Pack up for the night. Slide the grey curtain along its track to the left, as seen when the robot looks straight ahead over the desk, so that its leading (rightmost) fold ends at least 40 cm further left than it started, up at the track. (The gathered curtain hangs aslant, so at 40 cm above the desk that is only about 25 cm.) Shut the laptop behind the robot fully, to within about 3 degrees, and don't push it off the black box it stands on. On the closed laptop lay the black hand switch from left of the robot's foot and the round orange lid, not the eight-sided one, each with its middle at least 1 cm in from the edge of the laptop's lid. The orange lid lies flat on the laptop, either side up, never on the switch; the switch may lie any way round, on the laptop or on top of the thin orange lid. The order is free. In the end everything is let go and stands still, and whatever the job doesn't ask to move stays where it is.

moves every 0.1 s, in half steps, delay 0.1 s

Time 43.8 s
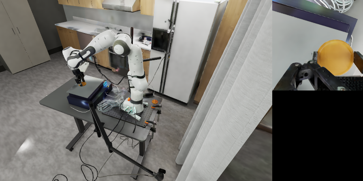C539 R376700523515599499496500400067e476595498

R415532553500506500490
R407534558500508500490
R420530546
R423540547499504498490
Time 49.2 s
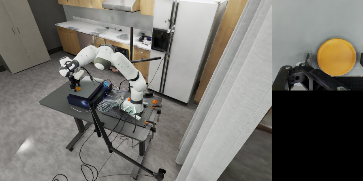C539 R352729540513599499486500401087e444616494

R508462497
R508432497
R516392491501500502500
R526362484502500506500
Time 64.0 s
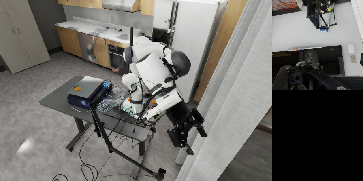C539 R553615308552565445574499568087e508599460

R572484408485496489500
R561486420486496490500
R569490424487500492500
R577490429488502494500
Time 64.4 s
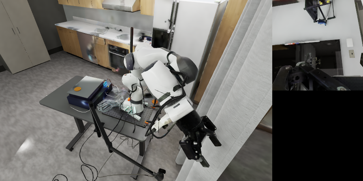C539 R561614299556560443571499570087e509605450

R588488431488504494500
R576490441491506494500
R580492454491508494500
R585492465492510496500
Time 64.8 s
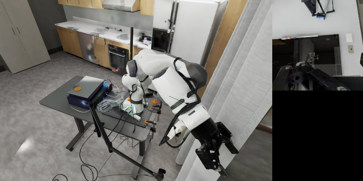C539 R572613293559557442571499571087e513611443

R586492473492510496500
R588490499495508496500
R584492522496506498500
R560494526497506500500
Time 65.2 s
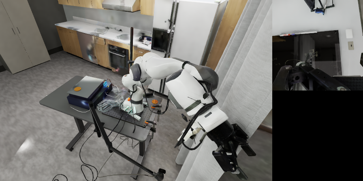C539 R584613292559554440572499570087e517615440

R553496544
R547500563500504503500
R537500562
R541502576
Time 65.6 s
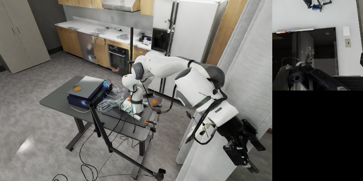C539 R592612296560552440571499570087e520613443

R545502585500502503500
R539506576
R541508583
R542508588501502502500
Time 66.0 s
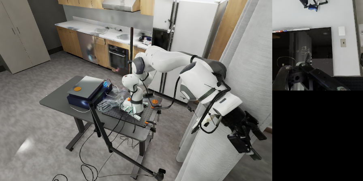C539 R599611305561552440570500571087e520607450

R534508576
R544504587
R550502592501502502500
R540502577
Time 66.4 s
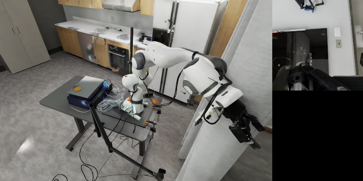C539 R605611314562553441569500572087e520603457

R540504582500502503500
R548502589
R544502579
R549498588498500501500
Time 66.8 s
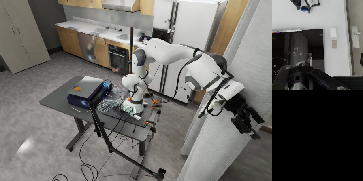C539 R611611322562553442568500573087e520599462

R553496592
R545496581
R549496588500500500500
R554494594
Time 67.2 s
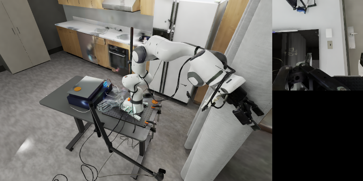C539 R617611331563553443567500574087e520597468

R546494583
R551492589497500500500
R558490596
R551490586
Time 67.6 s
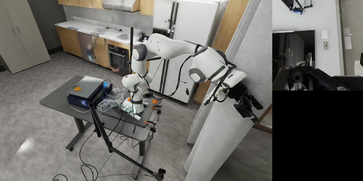C539 R624611341563554444566500575087e520595473

R556490593499498498500
R559488598
R551488586
R556486593498500497500
